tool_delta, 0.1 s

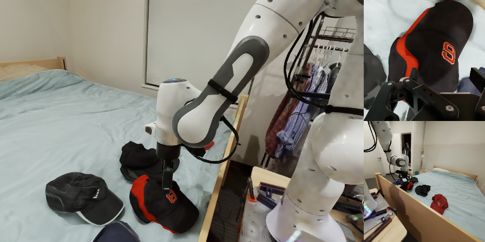R -7 457 468, 0 100 -6, 8 -6 -99, 87. Camera 589, 4 43 90, 99 -10 0

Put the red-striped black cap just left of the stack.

R489495428500499498501
